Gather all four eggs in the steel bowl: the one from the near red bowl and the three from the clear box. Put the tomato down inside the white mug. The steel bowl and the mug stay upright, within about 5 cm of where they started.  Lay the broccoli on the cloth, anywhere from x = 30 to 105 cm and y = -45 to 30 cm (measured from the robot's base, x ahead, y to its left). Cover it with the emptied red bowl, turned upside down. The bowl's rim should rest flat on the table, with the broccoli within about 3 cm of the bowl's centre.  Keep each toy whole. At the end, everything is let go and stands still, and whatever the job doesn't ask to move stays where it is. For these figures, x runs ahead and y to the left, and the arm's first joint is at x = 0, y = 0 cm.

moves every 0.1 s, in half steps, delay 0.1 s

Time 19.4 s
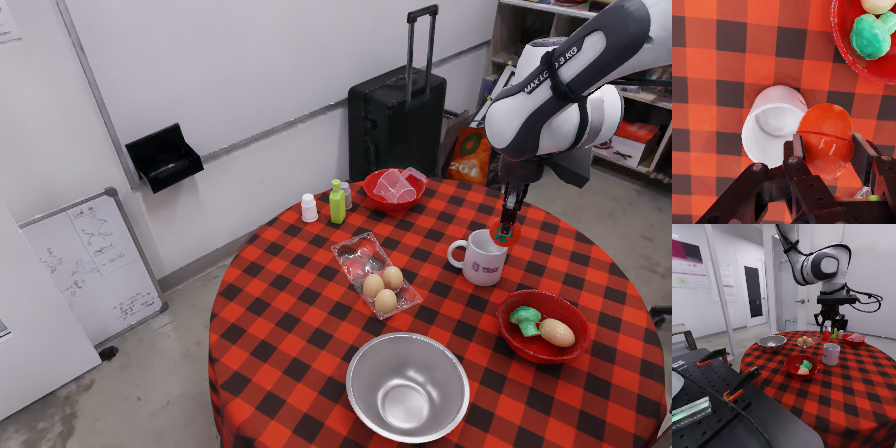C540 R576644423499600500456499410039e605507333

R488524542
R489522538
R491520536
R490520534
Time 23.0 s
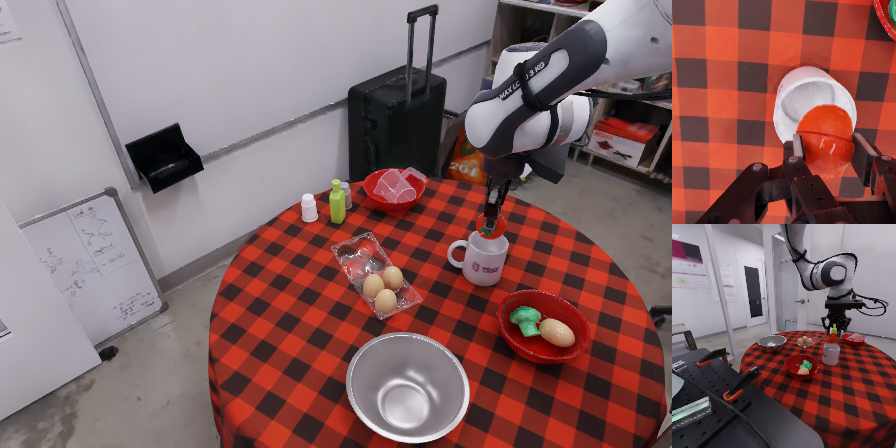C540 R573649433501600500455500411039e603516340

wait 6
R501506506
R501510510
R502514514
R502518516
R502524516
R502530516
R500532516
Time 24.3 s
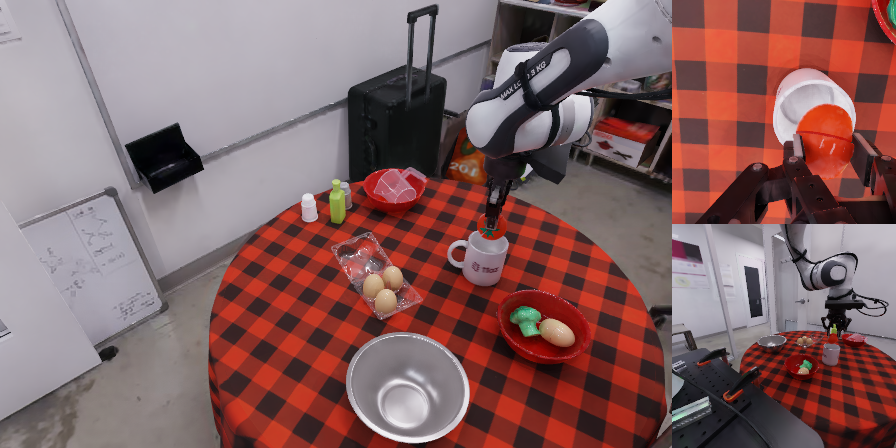C540 R574650432500600499454499411039e603516340

R498536516
R498536518
R497536523
R497536525
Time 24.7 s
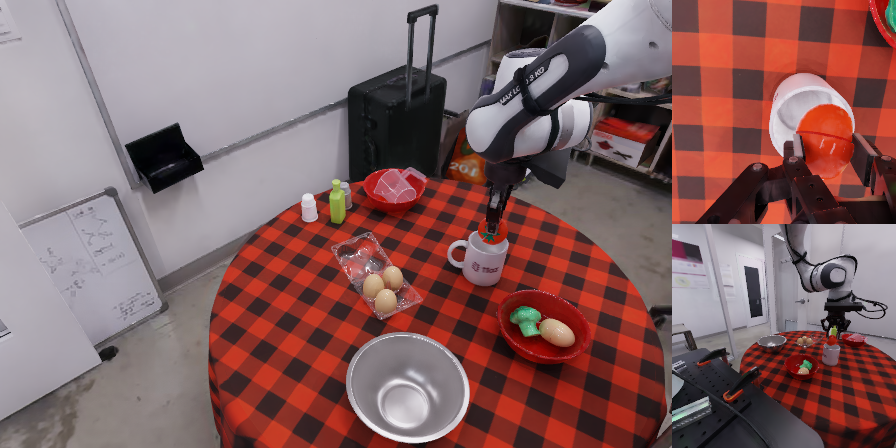C540 R574652431501600498454499411039e603517340

R496538527
R496536527
R494538527
R494538527
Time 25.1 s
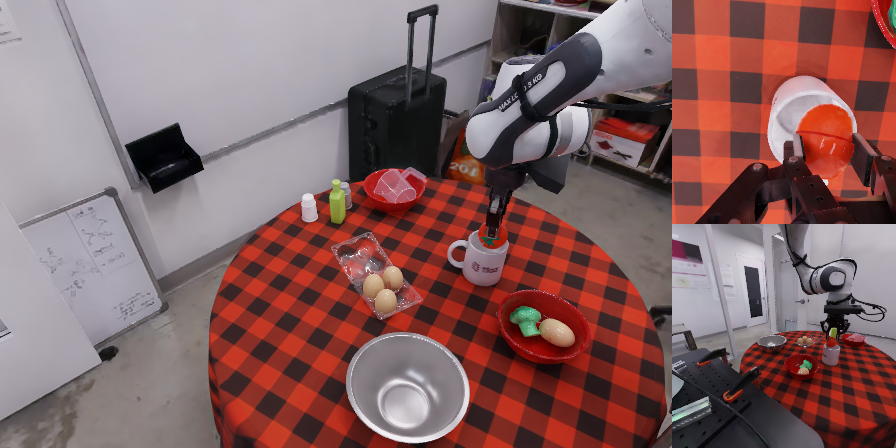C540 R575655431501600498454498411039e602518341

R494536529
R494538529
R496538529
R496538527
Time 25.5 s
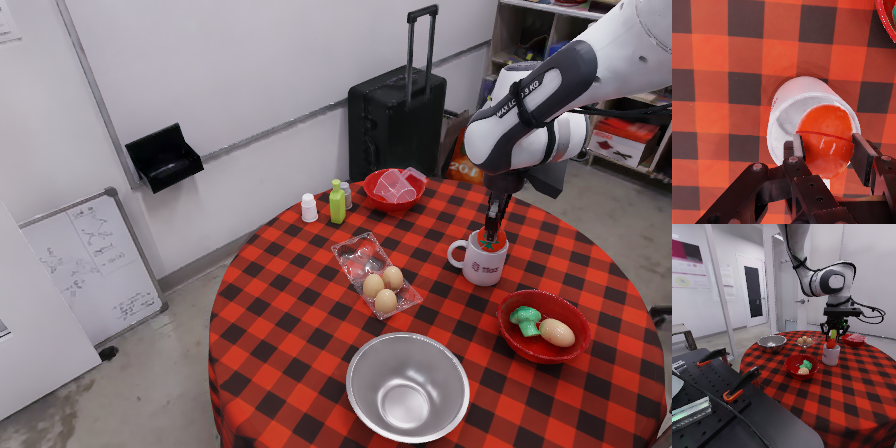C540 R574657431501600498454499411039e602520342

R496538527
R495540525
R495540525
R495542523
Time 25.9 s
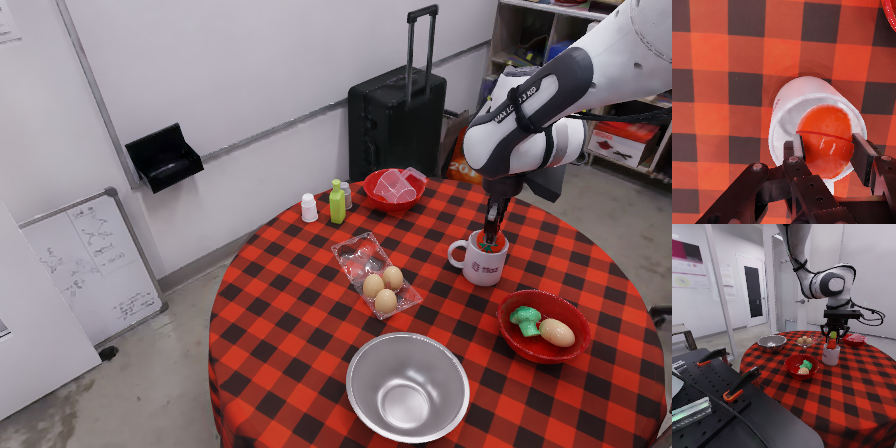C540 R574659432501600498454499411039e601522343

R495542523
R495540525
R495540523
R497540523
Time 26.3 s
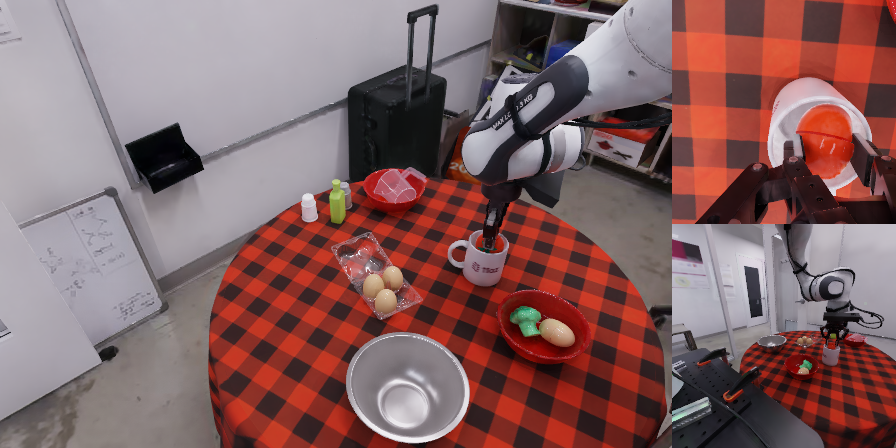C540 R574662431501600498454499411039e601523343

R497540521
R499540520
R498540518
R498540516
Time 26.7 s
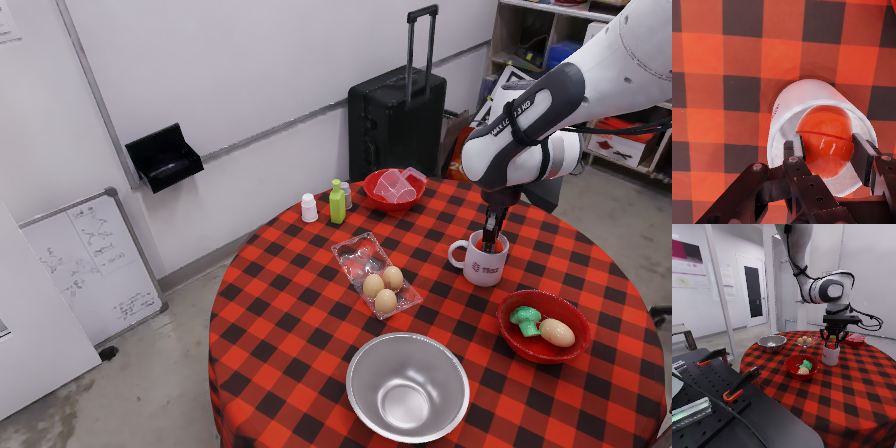C540 R575665431501600498454499411039e601525344

R498534516
R498530518
R498526518502498502514
R496524519
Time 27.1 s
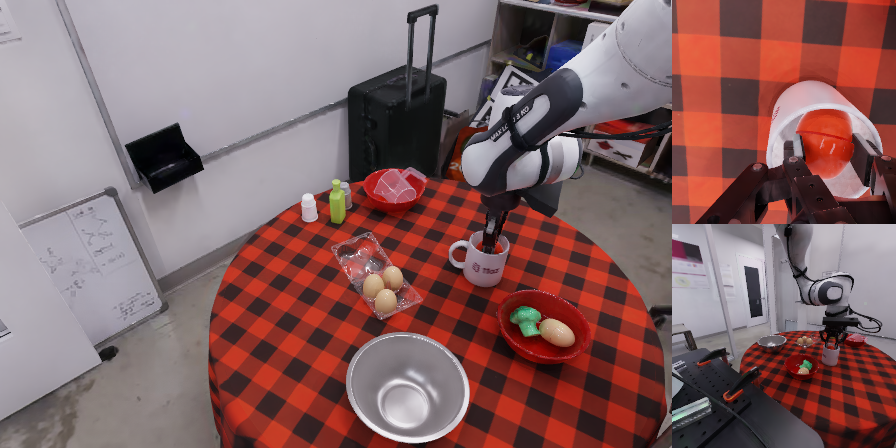C540 R575666431501600498454499411039e601526345

R496522519
R496522519502498502496
R496522519
R498522516
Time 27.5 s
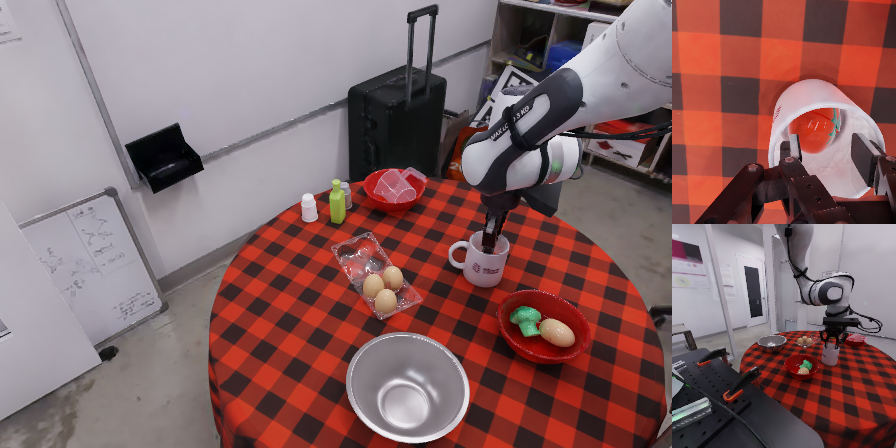C540 R574667431500600498454499411040e601526345

R500520514
R498514512
R498508512
R499500510
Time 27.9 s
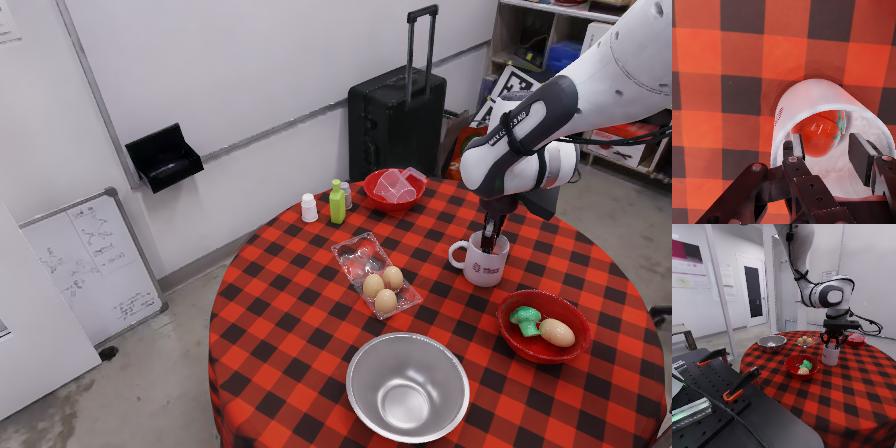C540 R574670432500600499455499411040e601528346

R501498506
R503496504
R502496500
hold
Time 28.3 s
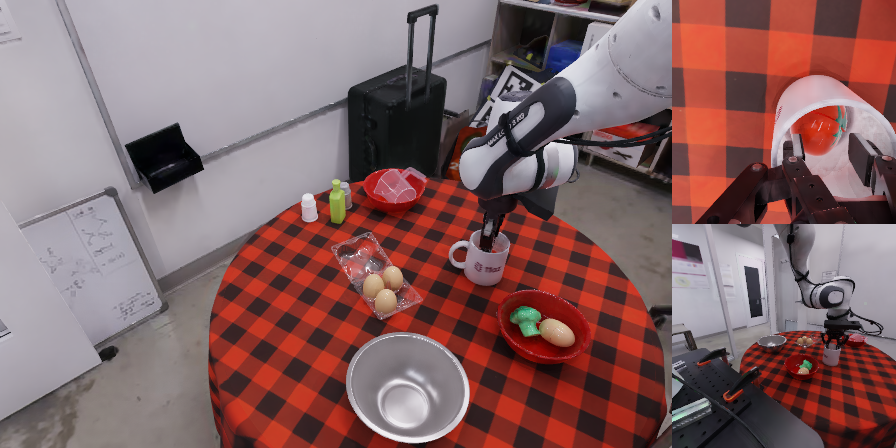C540 R574670434500600499455499411040e601529346

hold
hold
hold
hold
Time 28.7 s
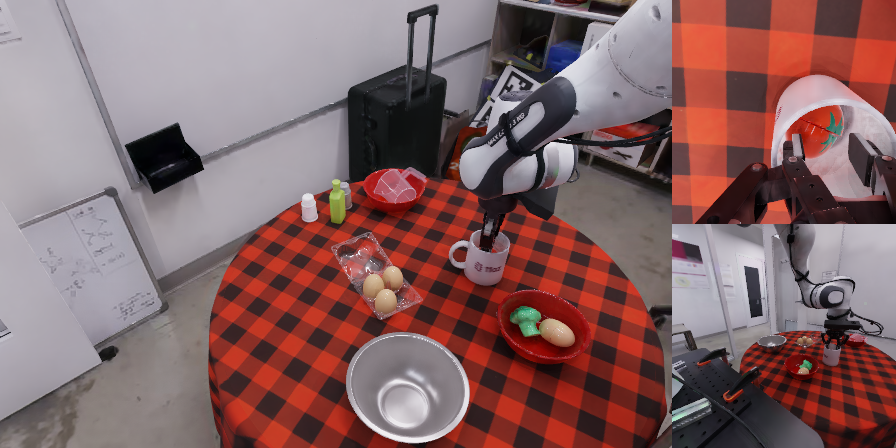C540 R574670434500600499455499411040e601529346

hold
hold
hold
hold
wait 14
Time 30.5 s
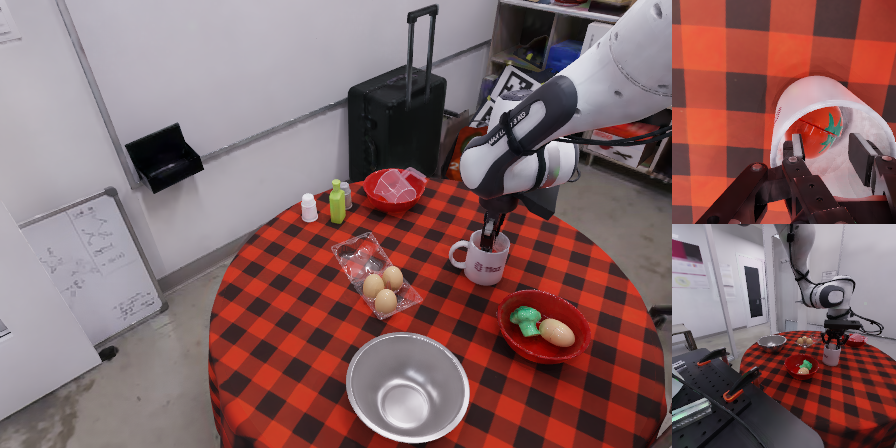C540 R575669433500600499455499411040e601529346

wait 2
R500492498500500500496
R501484494
R503474494
R505466491
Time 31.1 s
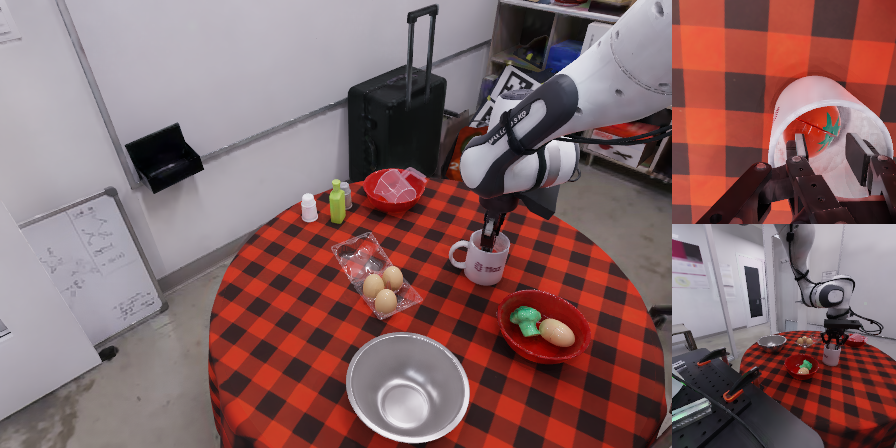C540 R574668433500600499455499411035e601527346

R507456491
R509450491
R511438488
R512428484
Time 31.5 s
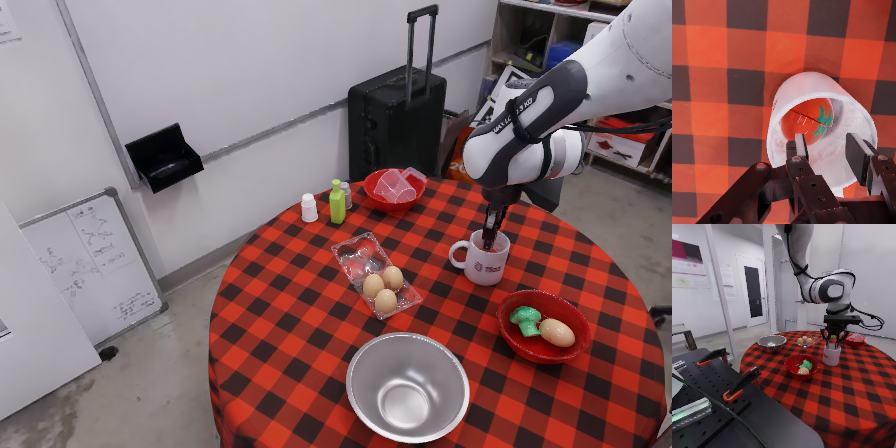C540 R574662433498600501454500411035e602522343

R521428461503506492500
R532432435508512487500
R537462414514520482500
R539490402519524479500
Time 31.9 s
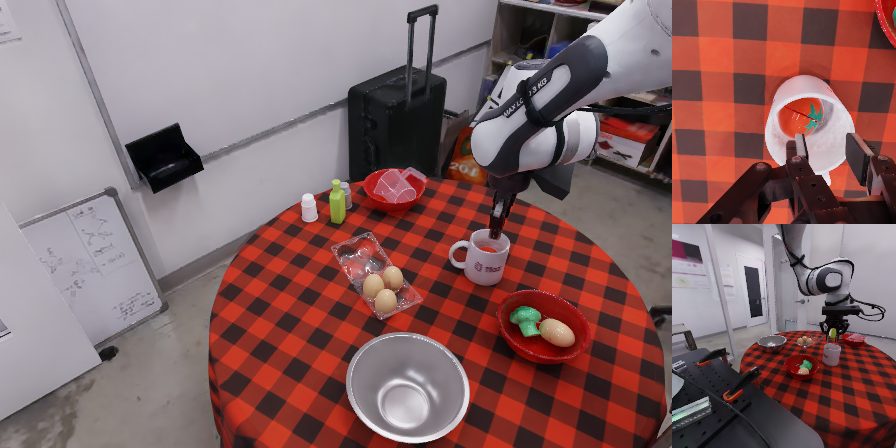C540 R577652428502600504451505413035e601515337

R534510411520524481500
R537522414522524481500
R540524420524526481500
R537518434522524483500
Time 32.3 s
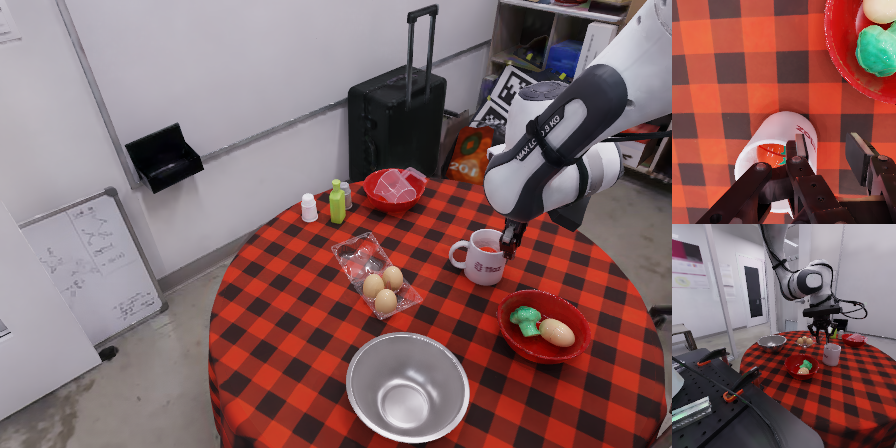C540 R581656413512598513443518420035e595509326

R535520435522522483528
R534522437524524483528
R533524445524522483523
R531530445522518485514
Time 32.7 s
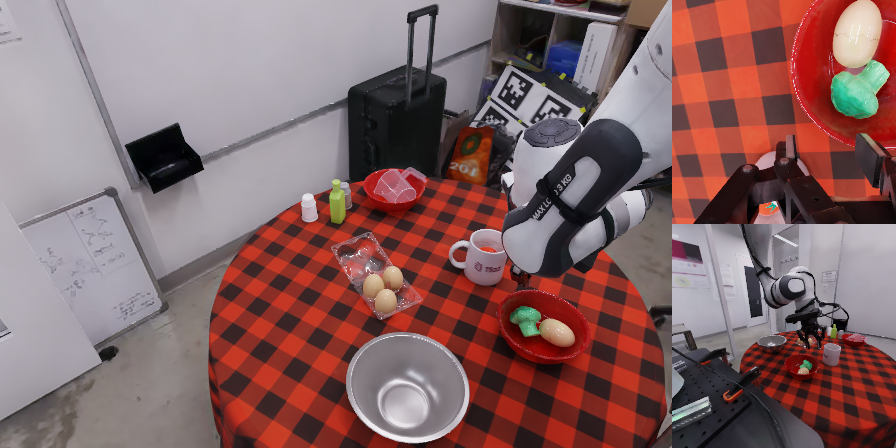C540 R586659400521596520437529428059e588510316

R528532452518514487500
R527530460517512490500
R524524472515512492500
R515516492511510494500
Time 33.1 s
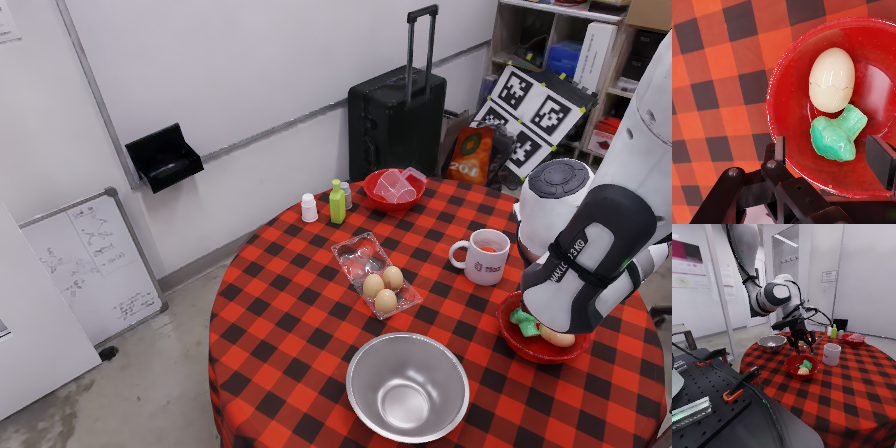C540 R590663389527593524435537433063e582512308

R510512497510508497500
R506512501508506499500
R504510501508504499500
R502512502506504499500
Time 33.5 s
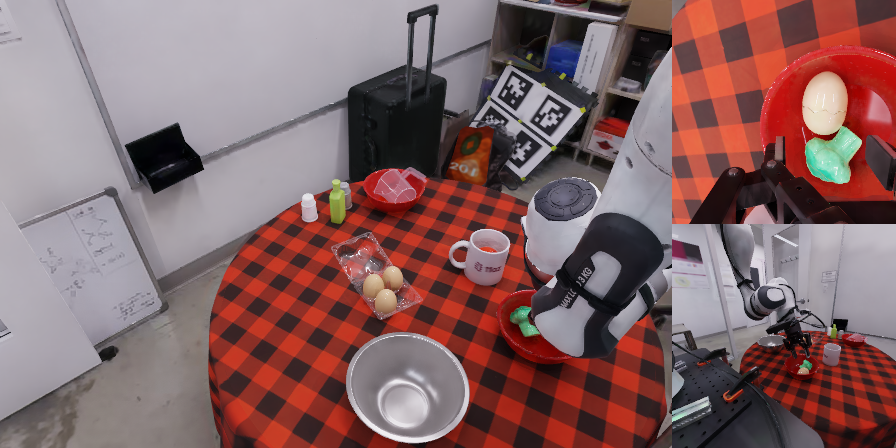C540 R593665386529592526435539435063e580513305

R500512500506504499500
R496514501506504501500
R496516499506504501500
R496516499504504501500
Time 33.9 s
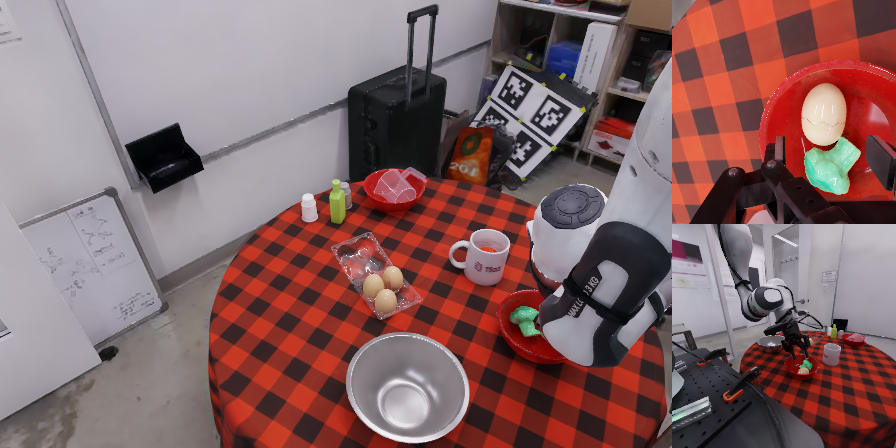C540 R594665384529592526435539435063e579513304

R492514503
R491512509
R488510514504504501500
R488510514504504501500
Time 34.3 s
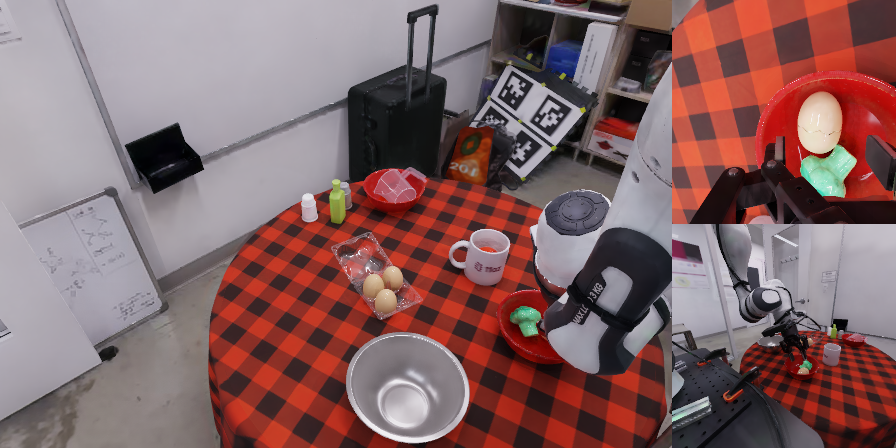C540 R595666383530592526435539435063e579514304

R488510514504504501500
R488510514504504501500
R488510514
R490508514
R493506511
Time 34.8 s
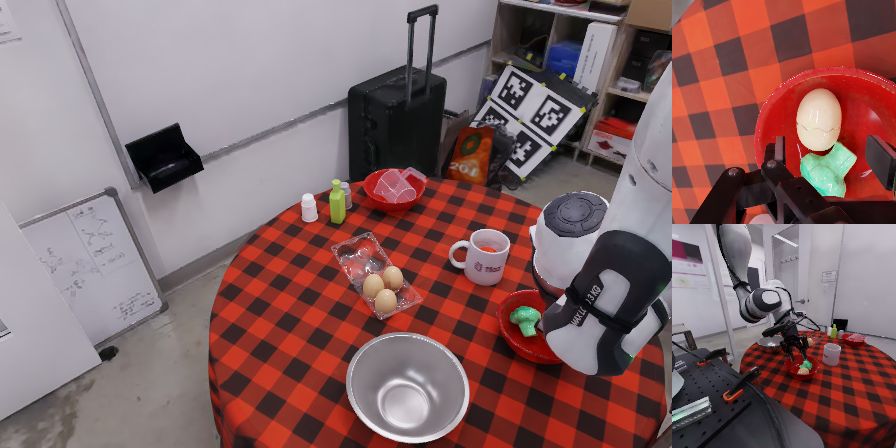C540 R594667384529592527434540437063e579515304

R497504508
hold
hold
hold
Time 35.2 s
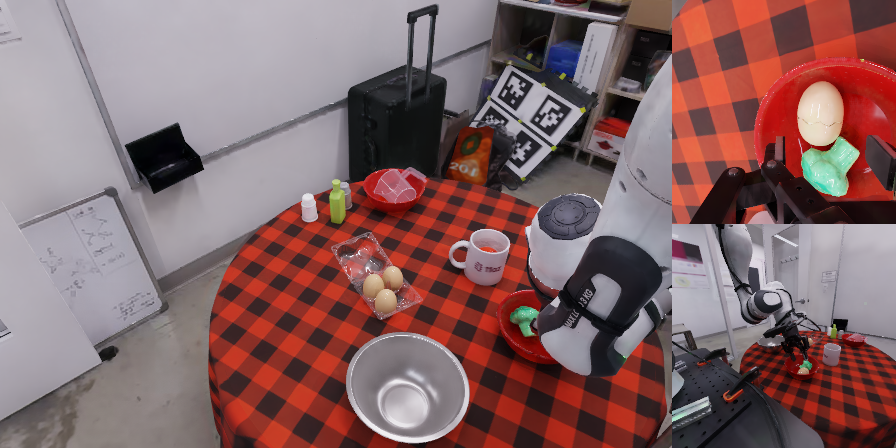C540 R593667385530591528434541437063e578516304

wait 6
R497498496
R497498496
R501516504
R506532511
R510548517
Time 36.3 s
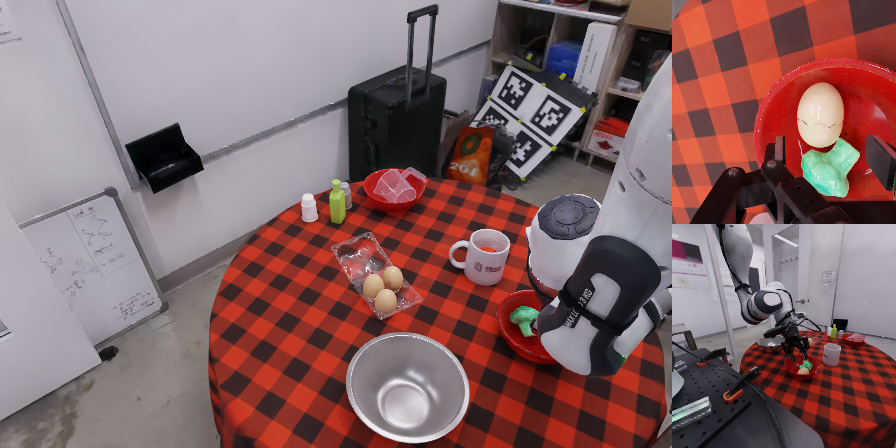C540 R593669384529592527433540437063e578517306

R518558526
R520560530
R522560527503496495500
R517554524503494495500
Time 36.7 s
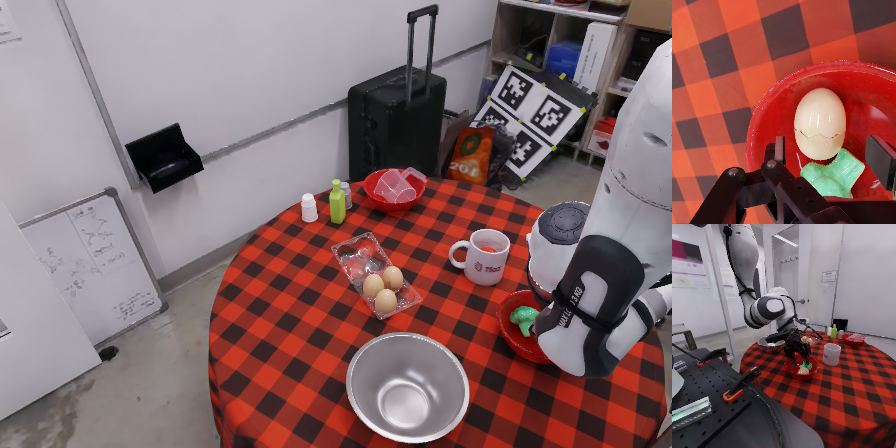C540 R596675386529592525431538439063e578521312

R513546522503494495500
R512536514504494497500
R511528509502494498500
R509520507502494498500
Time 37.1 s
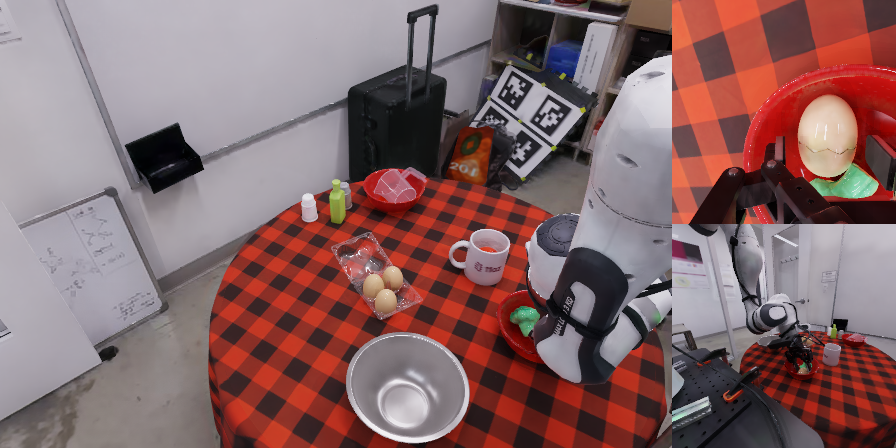C540 R597680388529592526432539438063e576525315

R507514505502494498500
R505510507502494498500
R505510507502494498500
R505508507502494498500
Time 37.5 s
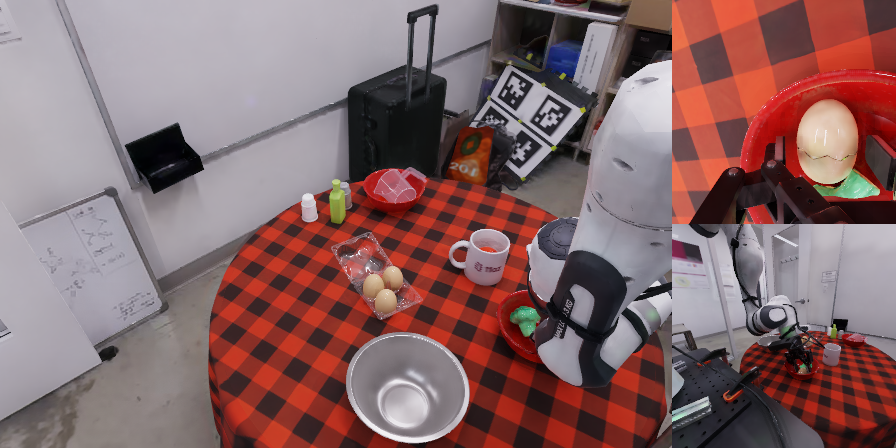C540 R597681388529592526432539438063e576526316

R505508507502494498500
R505508505502496498460
R505508503502496498460
R503504504500498498460
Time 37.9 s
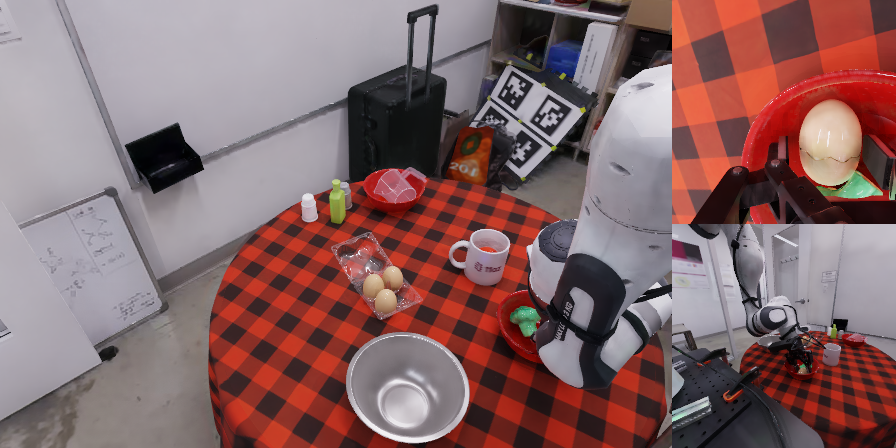C540 R598682388529592527433540437049e576527316

R500502502500498498460
R500500500500500498460
R500500500500500500460
R500500500500500500460
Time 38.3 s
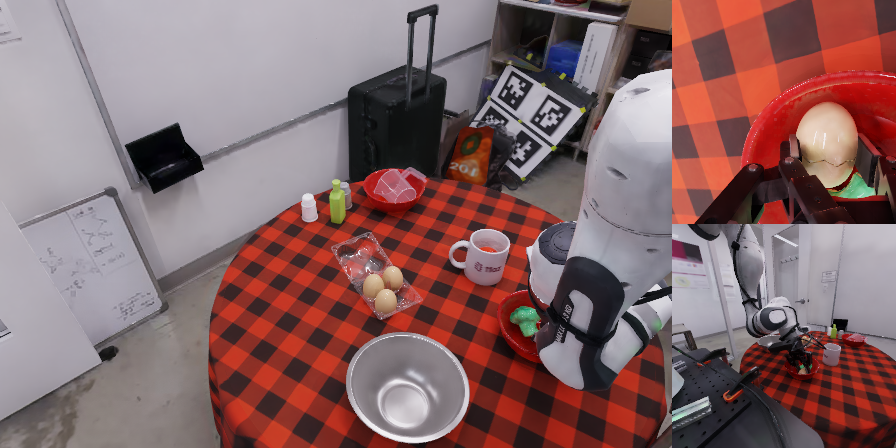C540 R598682388529592528434540437044e576528316

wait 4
R502492498
R501484496
R503472495
R503462494
R503446492
R502434486
R503412479
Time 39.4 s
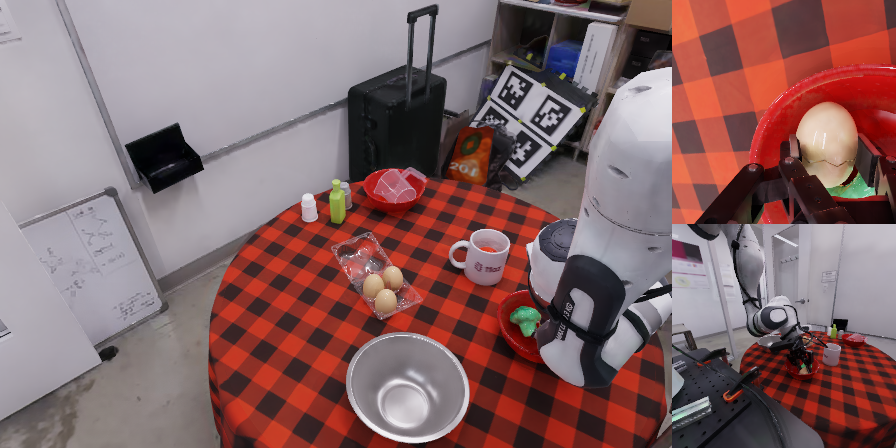C540 R598679390529591530434542437044e576526314

R505396475
R504388471494502501490
R504388467492504501490
R503416463492504501490
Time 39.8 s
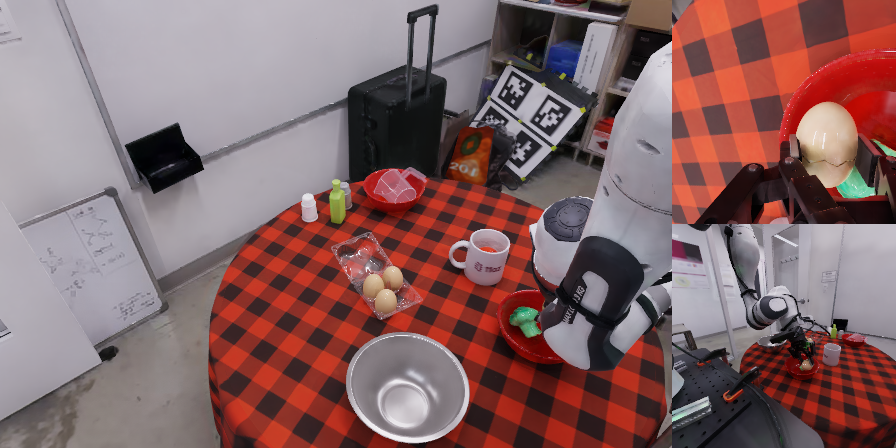C540 R598667392530590531435543438044e578519309

R505444461492502503490
R507468463492502503490
R510482468492502501490
R511484474494502501490
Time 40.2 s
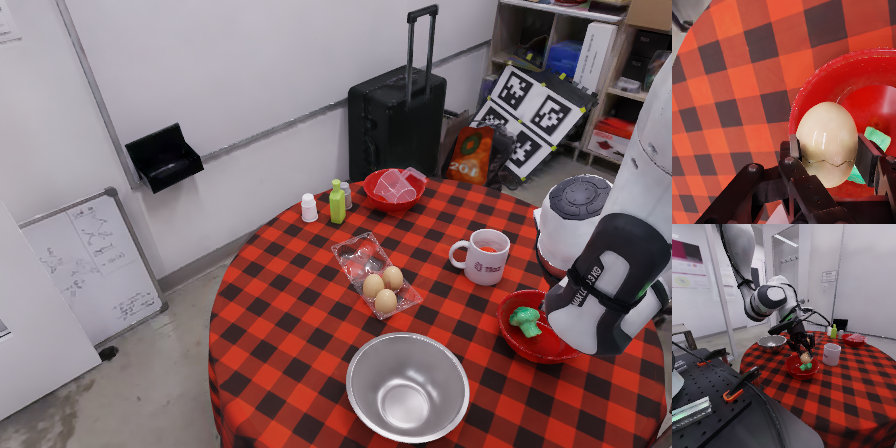C540 R598662390530591530435542437044e580513305

R507484477494502501490
R503484479
R500486484
R496490488
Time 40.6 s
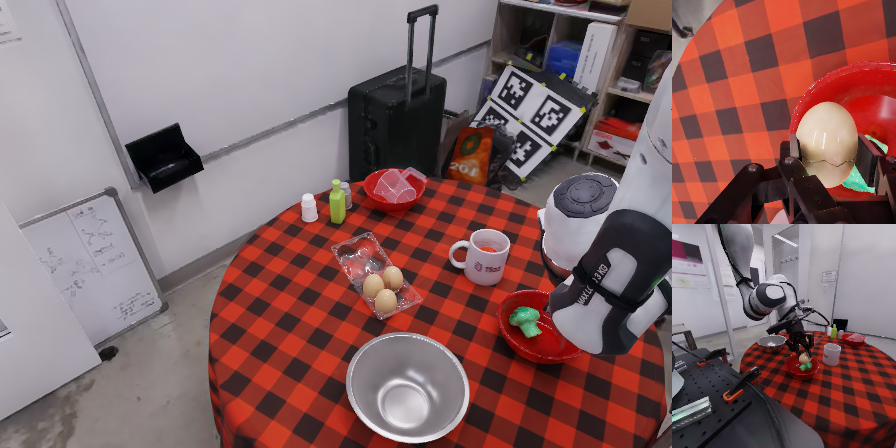C540 R599661388530591528434541437044e581512305

R497494496
hold
R503502504
R503504504
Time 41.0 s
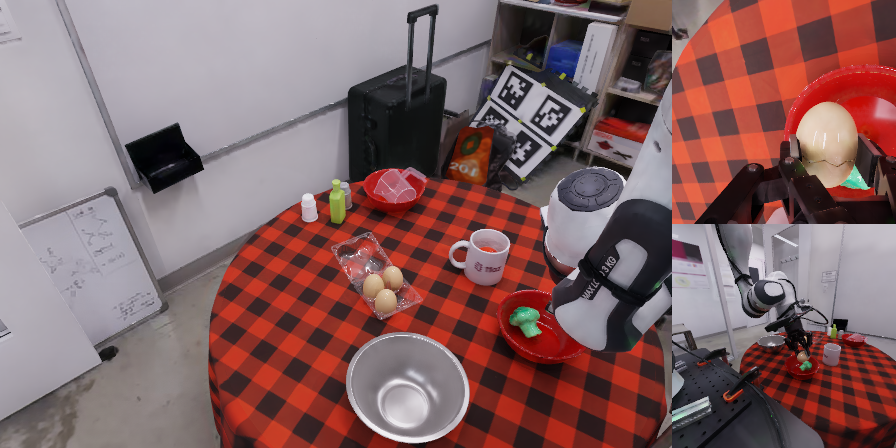C540 R598660387529592527434540437044e582510304

R503504504
R501504504
R501504504
R501504504
R501504504
R501504504
R501504504
R501504504
R499504504
R499502504
R497502505
R497500505
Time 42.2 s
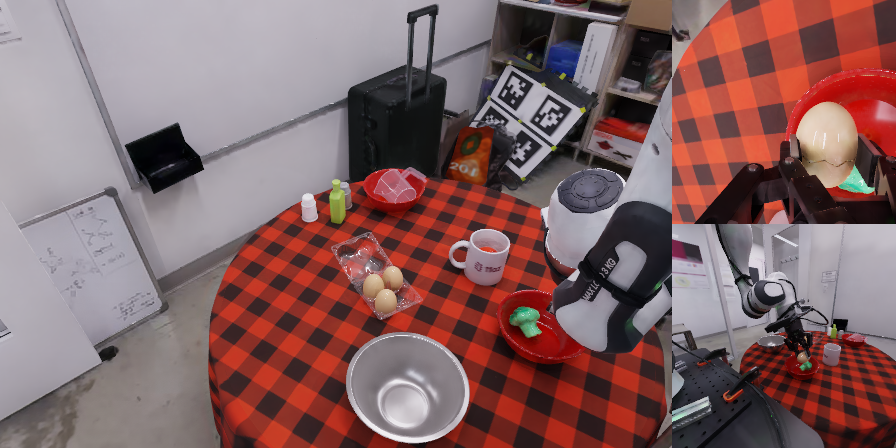C540 R599660387530591527434540437044e582510304

R497500505
hold
hold
hold
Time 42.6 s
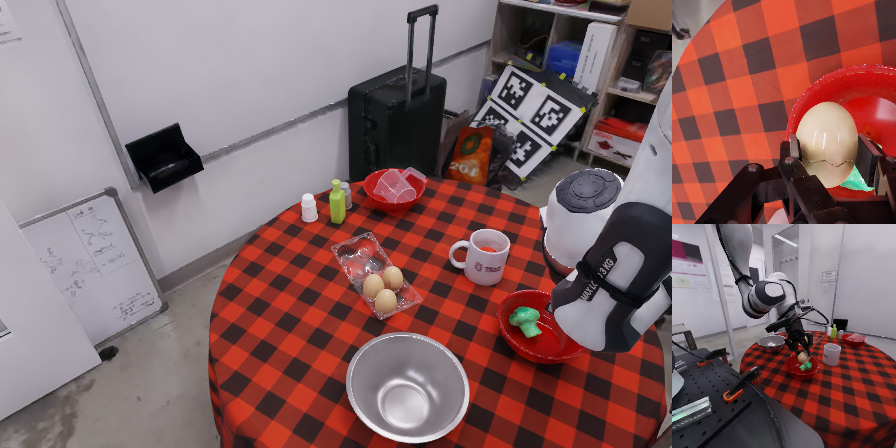C540 R598660387530591527434541437044e582510304

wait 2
R472500486499506504490
R446498473497510508490
R444498471497510508490
R430498459493514511490
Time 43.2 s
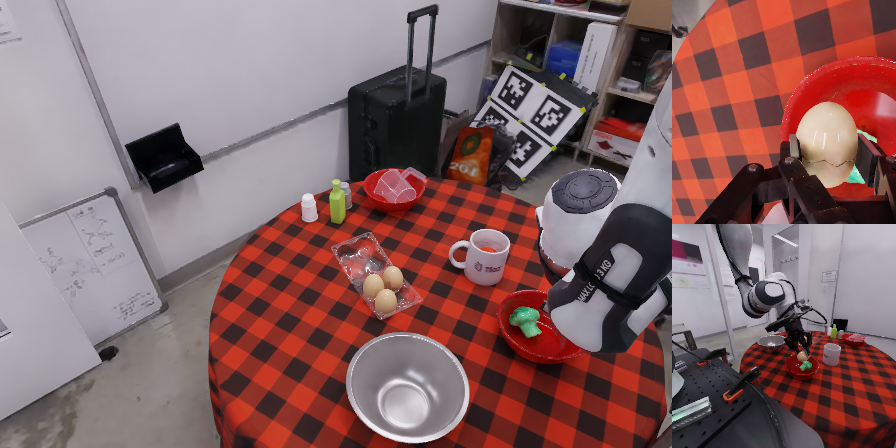C540 R594660387529592528433540438044e581510303

R423498450489518512490
R414496445488520514490
R429492453489516512490
R427490451490516514490
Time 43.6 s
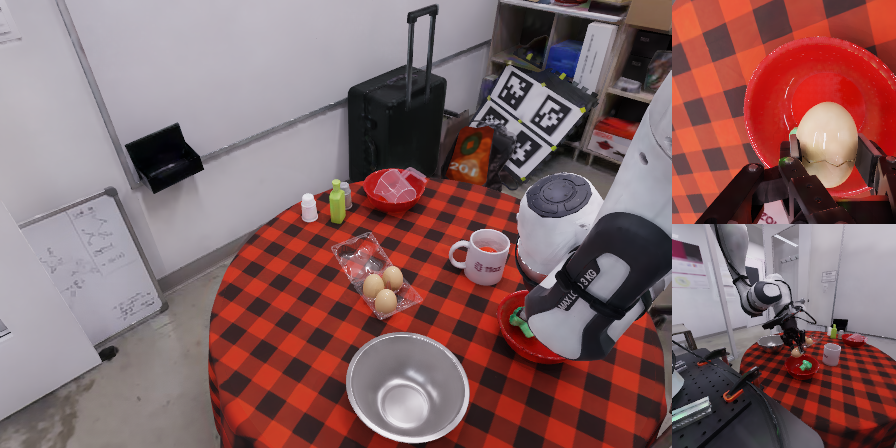C540 R583661382526593525428536441044e581510299

R424490448488518514490
R415490441486520516490
R432490449488518514490
R428488449488518514490
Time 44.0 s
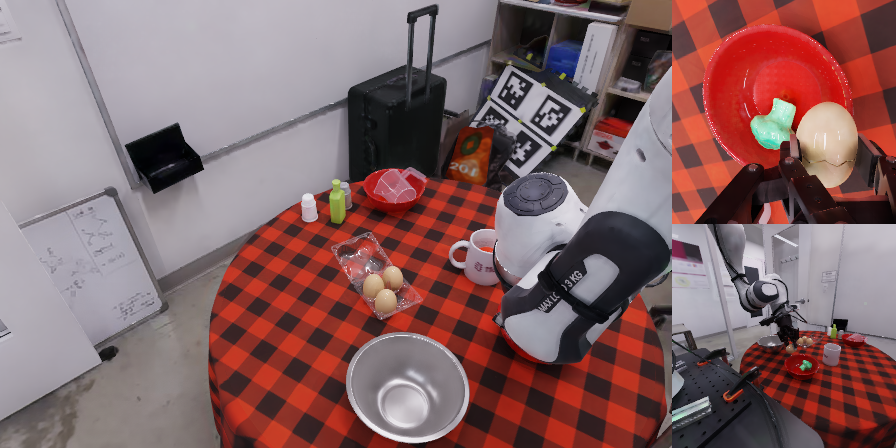C540 R573661377523595521423531444044e581509297

R426488446488520514490
R415488441486520514490
R430488449487516512490
R428488447487516512490
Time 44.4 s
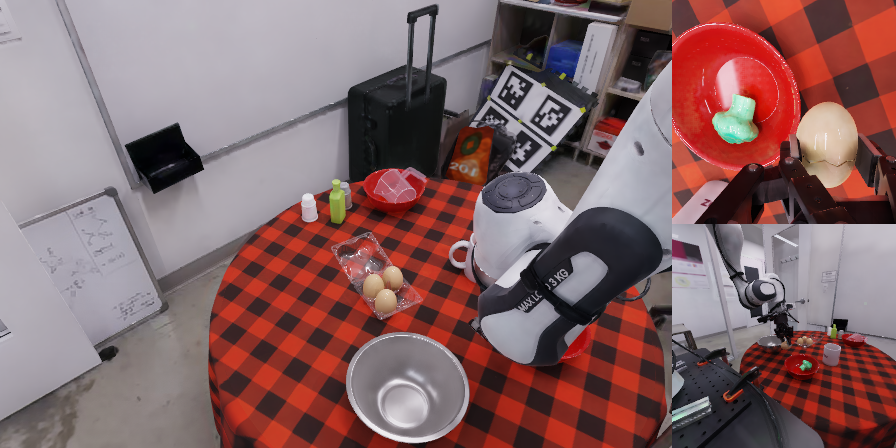C540 R562660372519597517418525449044e581508296

R426490446487518512490
R415490441486520514490
R432490449487516512490
R430488449487516512490
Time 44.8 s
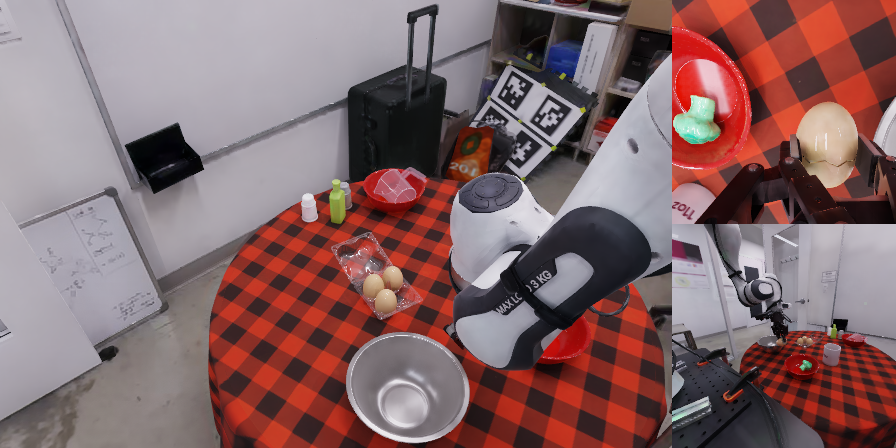C540 R551660367515598513414519453044e581508294

R428488445487518512490
R417486441486520514490
R432488449487516510490
R430488449487516510490
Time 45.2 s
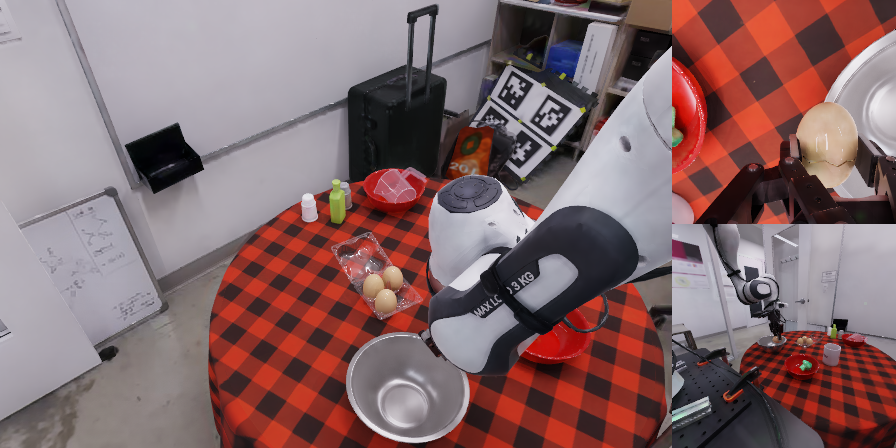C540 R541659362510599510410513458044e581508294

R426488448487518510490
R417490443486520512490
R435492452487516510490
R435506452489516510490
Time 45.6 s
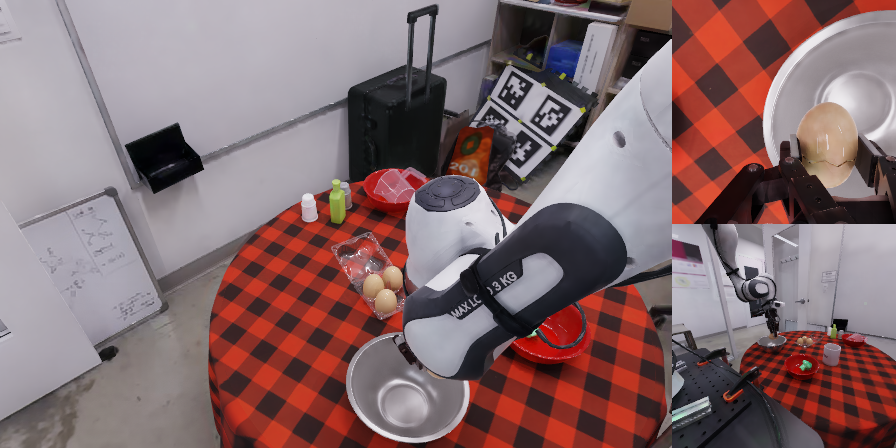C540 R530658356505600506407507464044e580509293

R433522453489516510490
R431532453489516508490
R447560465489512506490
R465578479490510503490
